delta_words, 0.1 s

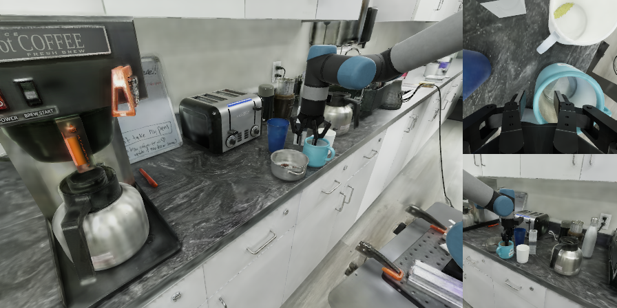R 257 347 699, -1 100 0, 88 1 -48, 37. Camera 425, -1 49 87, 100 2 0

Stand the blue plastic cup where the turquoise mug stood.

R up 5 tipaway 0 open 1
